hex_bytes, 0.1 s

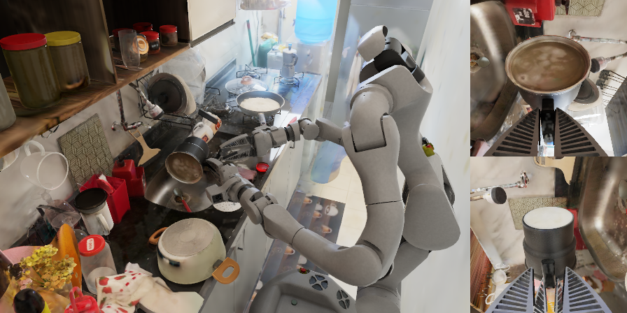R -37 753 1129, -95 15 -28, 17 98 -5, 43. L -90 761 1062, -50 13 86, -17 -98 5, 20. Camera 934, 0 56 83, 100 0 0

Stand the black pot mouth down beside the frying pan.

8097FA841800800800A07800800800800800800FFF
